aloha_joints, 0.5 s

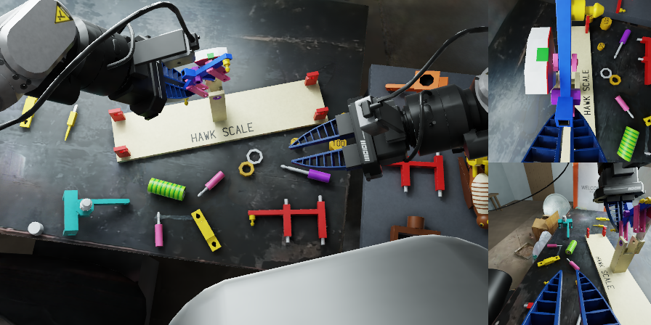R joints -20 -57 30 -83 44 -64 -13, 330 -127 147, 8 95 -30, 100 -9 -3, 19. L joints -83 39 -90 -52 -42 -53 -8, 482 20 128, -1 -60 -80, -100 3 0, 8. Camera 126 7 869, 28 -7 -96, -23 -97 0
[-1.456, 0.682, -1.570, -0.902, -0.734, -0.930, -0.143, 0.08, -0.344, -1.003, 0.527, -1.442, 0.762, -1.122, -0.234, 0.18]

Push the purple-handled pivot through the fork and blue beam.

[-1.457, 0.682, -1.572, -0.902, -0.736, -0.927, -0.145, 0.00, -0.144, -0.913, 0.340, -1.527, 0.976, -1.067, -0.146, 0.19]
